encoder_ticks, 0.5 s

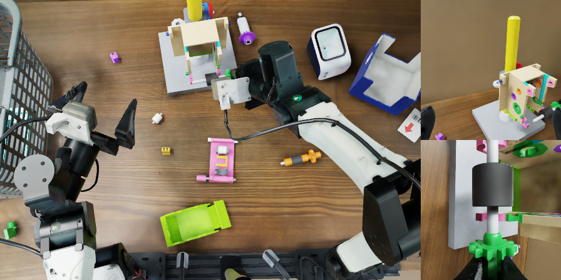R joints 24 100 65 -7 -11 -81, 429 -25 154, 59 47 -65, 68 13 72, 14. L joints 12 42 28 12 34 0, 305 223 317, 93 -36 -1, -36 -93 -1, 94. Camera 44 41 903, 29 0 -96, -2 -100 0
2326,3183,2792,1966,1926,1129,14,2189,2522,2371,2180,2433,2052,94

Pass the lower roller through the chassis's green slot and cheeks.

2320,3193,2790,1984,1931,1140,0,2189,2524,2371,2181,2433,2052,95
